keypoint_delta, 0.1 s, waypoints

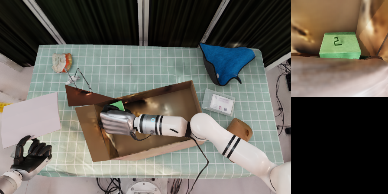R -95 651 125, -14 91 39, -95 -1 -32, 73, tips -21 83 135, -30 144 144, -35 81 90, -47 85 70, -64 83 60. L -381 641 49, -46 0 89, 9 99 5, 5, tips 27 99 109, 52 108 130, 46 80 79, 61 79 68, 78 78 56. Camera 844, 2 96 28, 100 -2 0

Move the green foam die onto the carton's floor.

R501476500507499504491500497t500501499i500500500 L507477526501494501502504501i500500500
